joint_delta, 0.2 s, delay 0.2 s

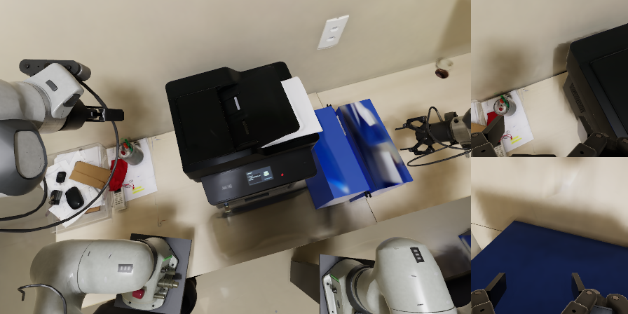R joints 103 -60 -132 -101 -9 127 29, 544 -565 189, 11 61 -79, -87 -32 -37, 80. L joints 5 -62 6 -160 0 126 8, 354 395 587, 48 -3 -88, -1 -100 3, 88. Camera 71 2 1114, 34 9 -93, 10 -99 -5

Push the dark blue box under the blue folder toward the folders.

R501500500498500501501499 L500500500500500500500501
